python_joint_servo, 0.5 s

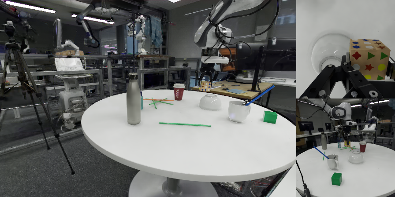R joints 16 31 -33 -103 24 128 11, 634 -154 159, 2 1 -100, 63 77 2, 53. Camera 85 620 312, 81 -52 -26, -54 -84 1
arm.servo_j([0.274, 0.533, -0.580, -1.806, 0.412, 2.242, 0.196])
arm.gripper.move(0.053)

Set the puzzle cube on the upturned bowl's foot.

arm.servo_j([0.055, 0.676, -0.511, -1.624, 0.413, 2.206, -0.153])
arm.gripper.move(0.014)
